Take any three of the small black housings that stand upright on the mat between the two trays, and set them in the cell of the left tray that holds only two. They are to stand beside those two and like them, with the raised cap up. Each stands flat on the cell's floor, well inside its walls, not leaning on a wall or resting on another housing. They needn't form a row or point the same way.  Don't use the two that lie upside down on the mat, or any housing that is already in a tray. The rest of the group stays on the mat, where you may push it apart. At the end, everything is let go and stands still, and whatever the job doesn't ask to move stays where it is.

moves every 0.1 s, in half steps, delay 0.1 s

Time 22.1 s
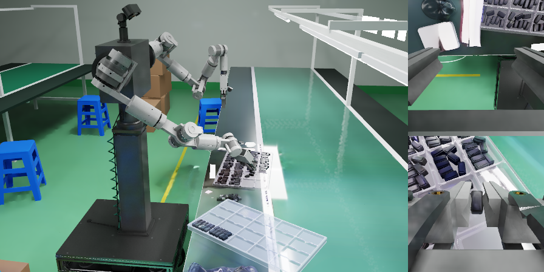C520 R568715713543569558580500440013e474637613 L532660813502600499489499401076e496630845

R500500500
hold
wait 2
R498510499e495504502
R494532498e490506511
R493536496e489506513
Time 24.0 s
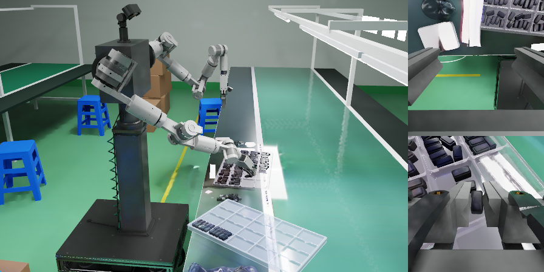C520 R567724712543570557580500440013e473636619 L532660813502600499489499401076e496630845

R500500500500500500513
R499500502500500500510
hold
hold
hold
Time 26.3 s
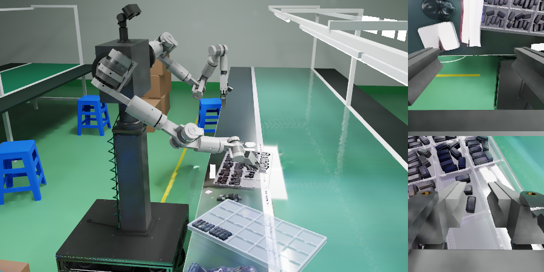C520 R567715703537568563586501449025e473638603 L532660813502600499489499401076e496630845

R459518386501502498500e451538384
R446516382e441534378
R434514384e437524381
R428510395497498501500e438514392
R429506410496496501500e445506409
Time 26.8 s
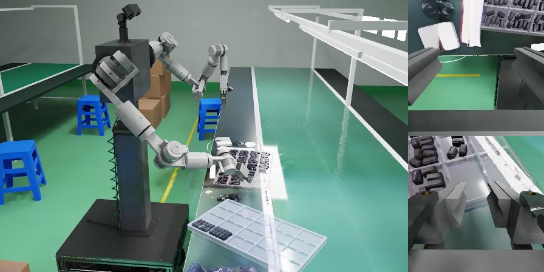C520 R552719674538568563586500449025e460646576 L532660813502600499489499401076e496630845

R443504434e456500430
R465504460497498501500e474498459
R486502485e492498487
R497500497
hold
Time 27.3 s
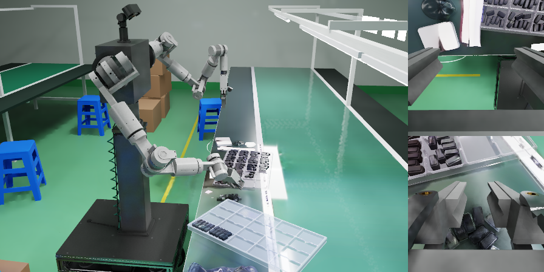C520 R543720664536570562587500450025e452646564 L532660813502600499489499401076e496630845

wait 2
R499510502e501502504
R502534501e499506515
R502538501500498500500e500506519
R499520502e501504511
R499504502
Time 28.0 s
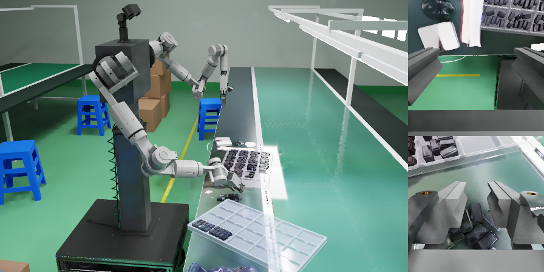C520 R544725664536569562587500451025e452647566 L532660813502600499489499401076e496630845

hold
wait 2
R498504499
R496508501500498500500
R496508501
R500506500
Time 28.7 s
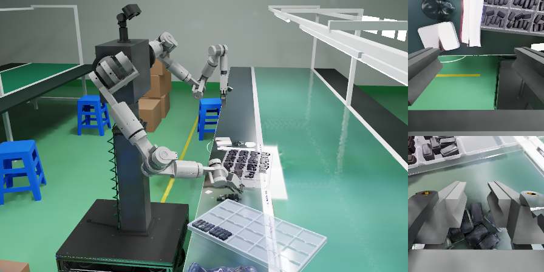C520 R544725665535569563587500451025e452647567 L532660813502600499489499401076e496630845

R500508500
R499508502
R499504502
R500504500
R500506500
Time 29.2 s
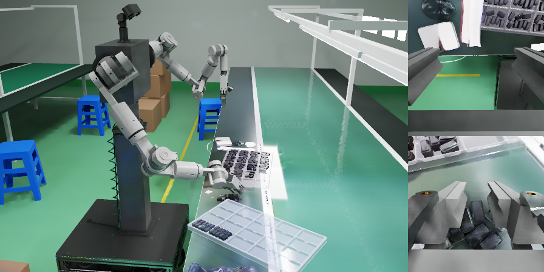C520 R544727665535569563587500451025e452648568 L532660813502600499489499401076e496630845

R500506500
hold
R500502500
R498500499
R497500497
R498500495
R498500495
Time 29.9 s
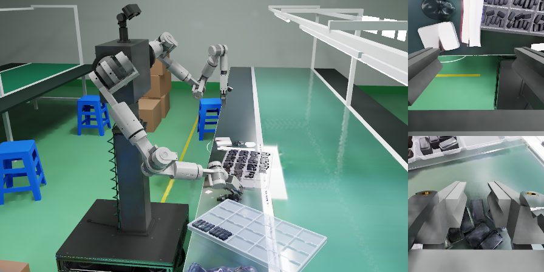C520 R543728665535569563587500452025e452648568 L532660813502600499489499401076e496630845

R499498496
R499498496
R498500495
R498500495
R497500497
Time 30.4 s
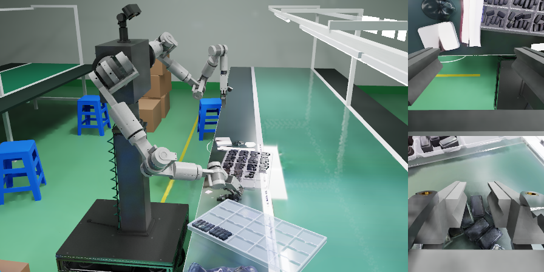C520 R543728663535569563588499452025e452648567 L532660813502600499489499401076e496630845

R497500497
hold
hold
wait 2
R500500500500498500495
R500500500500498500495
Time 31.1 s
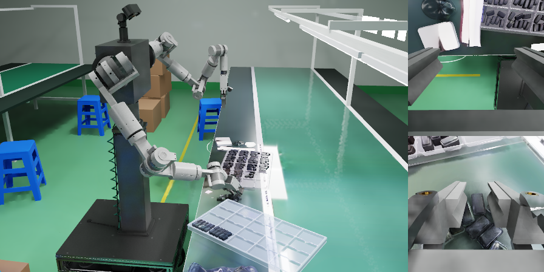C520 R542728663535569563588500452024e451648566 L532660813502600499489499401076e496630845

R500500500500500500495
R500500500500500500495
R500500500500500500495
R500500500500500500495
R500500500500500500495
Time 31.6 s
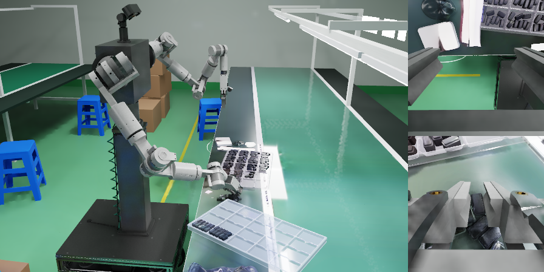C520 R542728663535569563588500452015e451648566 L532660813502600499489499401076e496630845

R500500500500500500495
R500500500500500500495
R500488500500500500508
R500476500
R501476498
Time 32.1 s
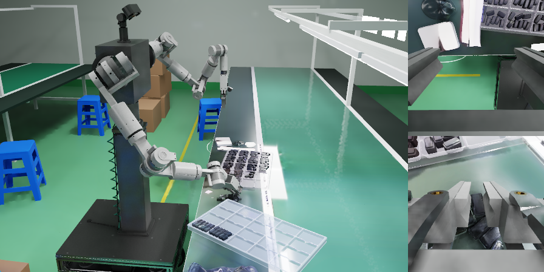C520 R542726663534569564588501452014e451647565 L532660813502600499489499401076e496630845

R503478503500504500500
R504476508500508500500
R504478508498508499500
R505482510498508499500
R507482517499510497500
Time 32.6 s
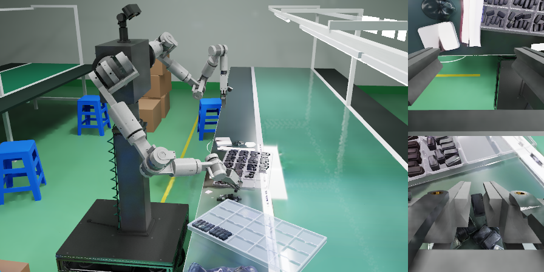C520 R543719665538570561584500446014e451647564 L532660813502600499489499401076e496630845

R507484517501508498500
R501494509
hold
hold
hold
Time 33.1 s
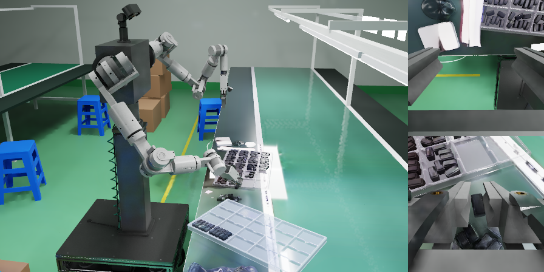C520 R544717667541569560583500444014e452647568 L532660813502600499489499401076e496630845

R507500509e507500511
R525502532502502501500e520502534
R542506561504504501500e535502563
R557500592e551498592
R560498616504502499500e559492611
R556496633e559482624
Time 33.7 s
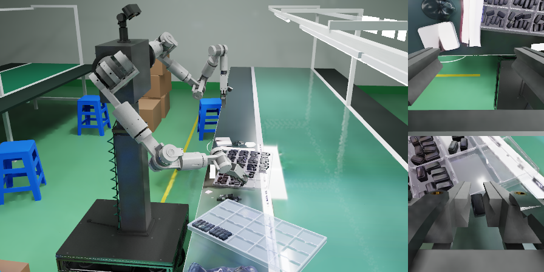C520 R555719684542568560581502441014e460646584 L532660813502600499489499401076e496630845

R545492638e556472632
R533486636500496500500e548462631
R518486625497496501500e539458621
R508486606496496499500e528458603
R502488579497496497500e518466578
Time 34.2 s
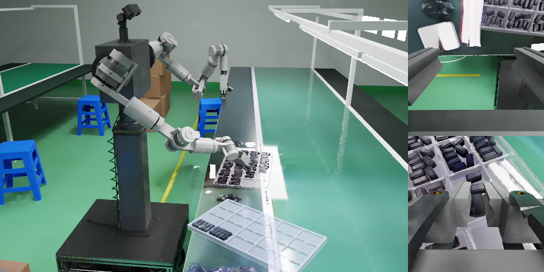C520 R563717717541569560582502442014e471639612 L532660813502600499489499401076e496630845

R501492545496498499500e510478546
R500496519e505490521
R501500504
hold
hold
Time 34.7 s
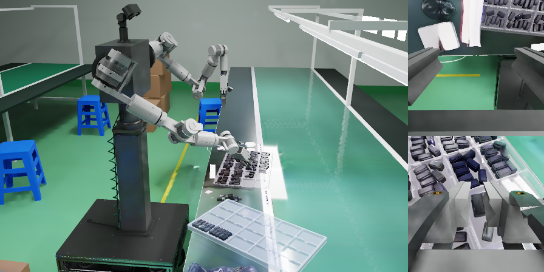C520 R563717722541570559582500443014e473635621 L532660813502600499489499401076e496630845

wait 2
R502508501500502500500e496500505
R504524501502508501500e492500518
R501526503502510501500e489502519
R499514504e494500511
R499502502
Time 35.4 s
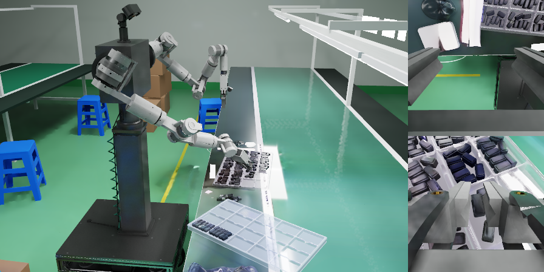C520 R563721722544569557580500439014e472635623 L532660813502600499489499401076e496630845

hold
hold
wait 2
R501504498
R501508496
R499510497
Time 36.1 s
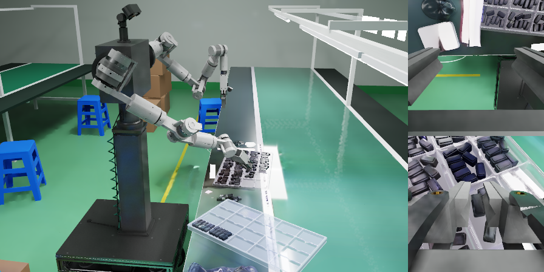C520 R563722722544569557579500439014e472635624 L532660813502600499489499401076e496630845

R497510501
R499510502
R500506500
R500502500
R500502500
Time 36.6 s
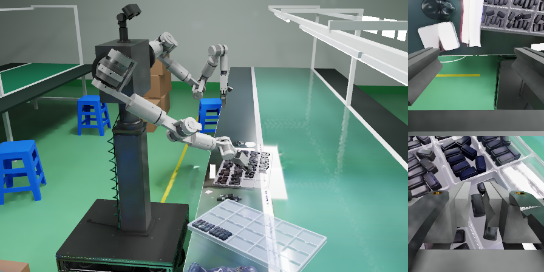C520 R563724722543570557579500439014e471635625 L532660813502600499489499401076e496630845

R500502500498500499514
R500500500500500500510
R502500501500500500506
hold
hold
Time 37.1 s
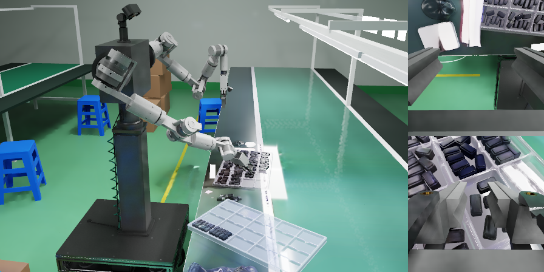C520 R563724722544570557579500439024e471635625 L532660813502600499489499401076e496630845

hold
R500488500
R500476500
R501478498
R501478496498498499540
R499474496500498500540
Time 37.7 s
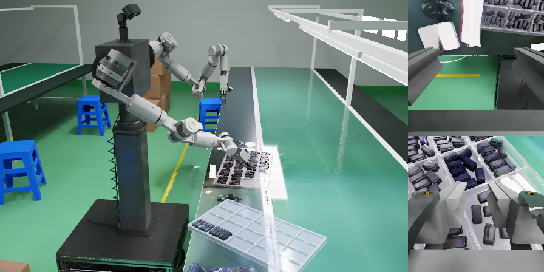C520 R564718723544569558579501439029e472635622 L532660813502600499489499401076e496630845

R499472496501500498540
R499476496498500499521
R499476496498500499510
R498474495
R496474492
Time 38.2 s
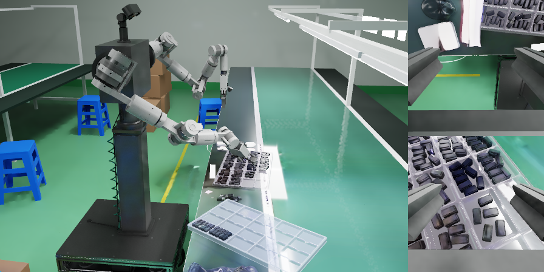C520 R563710722544569558579500439073e473636617 L532660813502600499489499401076e496630845

R497476490
R496474492
R498482495
R496484492
R493478489
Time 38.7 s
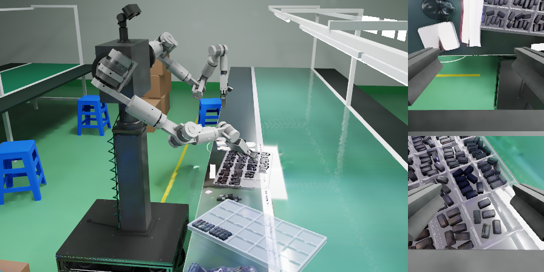C520 R562705721544569558580500439073e474637613 L532660813502600499489499401076e496630845

R495478490
R498490493
hold
hold
hold
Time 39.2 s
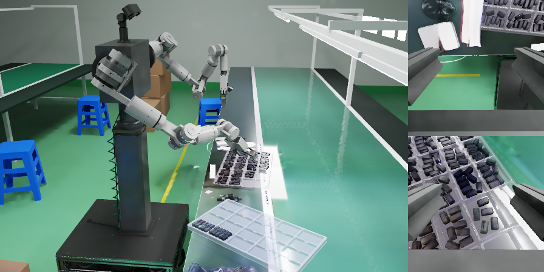C520 R561702719544569557580500439073e474638610 L532660813502600499489499401076e496630845

hold
hold
hold
hold
hold
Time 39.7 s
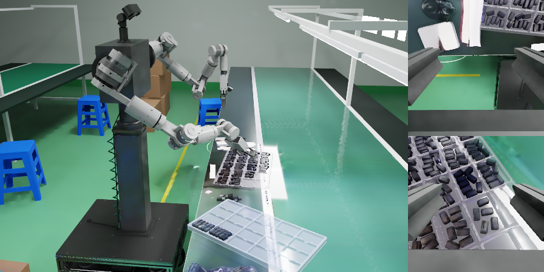C520 R561702719544569557580500439073e474638610 L532660813502600499489499401076e496630845

hold
hold
hold
hold
hold
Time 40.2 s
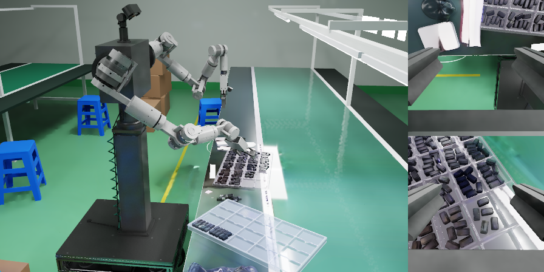C520 R561702719544569557580500439073e474638610 L532660813502600499489499401076e496630845

done
